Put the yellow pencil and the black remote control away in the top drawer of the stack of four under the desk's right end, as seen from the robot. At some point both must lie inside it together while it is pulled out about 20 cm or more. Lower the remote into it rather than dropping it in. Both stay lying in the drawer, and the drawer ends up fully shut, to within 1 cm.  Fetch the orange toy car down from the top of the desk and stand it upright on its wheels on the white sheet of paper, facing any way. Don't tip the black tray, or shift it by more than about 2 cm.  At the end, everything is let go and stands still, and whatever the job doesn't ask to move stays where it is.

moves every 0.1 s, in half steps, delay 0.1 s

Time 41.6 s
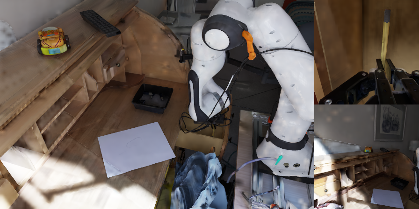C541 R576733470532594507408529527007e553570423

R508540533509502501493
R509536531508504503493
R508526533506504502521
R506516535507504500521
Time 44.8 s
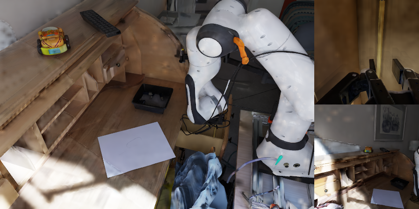C541 R577736476533594511409529529028e550575424

R465390495
R464376494
R461364494
R453366480497502501500
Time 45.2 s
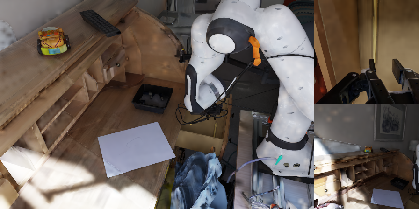C541 R572720478534594511409529529028e555564411

R449376465496504500500
R440396438495508497511
R434414425493510493511
R421424403493512489519
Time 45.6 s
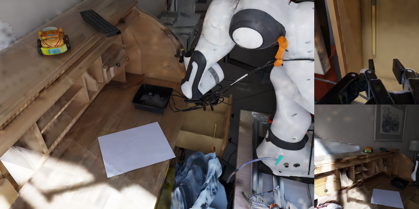C541 R565702472536593506410532531035e565552396

R410426391491514485510
R395422385493516481521
R387418384493518481512
R382406390493516481523
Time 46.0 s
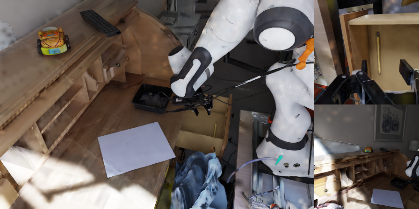C541 R553692452544590495416542535055e573548386

R381398399495514482514
R381380415497508486522
R379366426497502489514e526482514
R383350445500492496509e533474526
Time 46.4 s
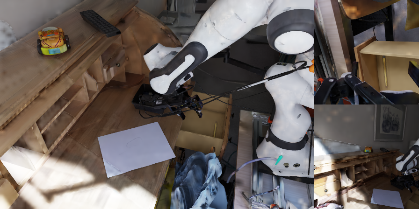C541 R538679432552584487424553537077e576547382

R385336458501486498500
R392324477502480504500
R398318493505474508500
R404312506507470511500e541472547
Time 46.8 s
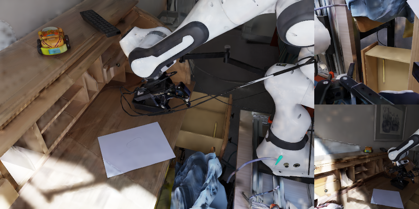C541 R523657424555583489422556529083e580544384

R407310512508466514500e533476545
R409310513507464516500
R410310512507462516500
R408310511507460516500
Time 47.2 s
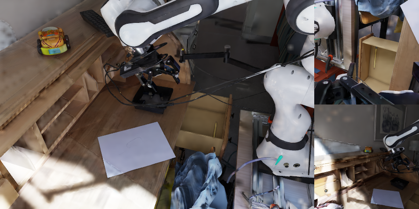C541 R511631424552586497416551517083e584541389

R407312512508458514500
R405314516509458513500
R403316519511458512500
R397332537514454516500e411550487
